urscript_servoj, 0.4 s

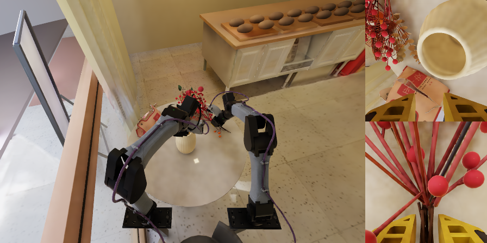R joints 6 131 102 -39 -21 -41, 512 -115 38, 30 40 -87, 79 -62 -1, 16. L joints -31 91 83 -55 -17 68, 352 79 199, 51 4 -86, -86 10 -51, 21. Camera -121 50 820, 63 3 -77, 1 -100 -3
servoj([0.1052, 2.2938, 1.7833, -0.6804, -0.3719, -0.7232]) # right
rq_move(211) # right
servoj([-0.5378, 1.5902, 1.4413, -0.9625, -0.3016, 1.1907]) # left
rq_move(198) # left

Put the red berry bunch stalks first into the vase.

servoj([0.1058, 2.2987, 1.7703, -0.6678, -0.3663, -0.7149]) # right
rq_move(255) # right
servoj([-0.3736, 1.3580, 1.1739, -0.7794, 0.0693, 1.1078]) # left
rq_move(192) # left
